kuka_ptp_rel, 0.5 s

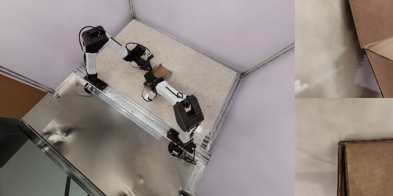R joints 64 113 77 -42 21 -115, 229 -61 43, 40 1 -92, 4 100 3, 8. L joints -31 116 55 15 36 -50, 338 78 27, 18 -80 -58, -2 -59 81, 0. Camera -81 -171 819, 24 17 -96, 57 -82 0

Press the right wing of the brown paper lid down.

R: GRIP(3.5)
L: PTP_REL {A1 -0.21, A2 0.18, A3 0.20, A4 -0.19, A5 -0.15, A6 0.24}
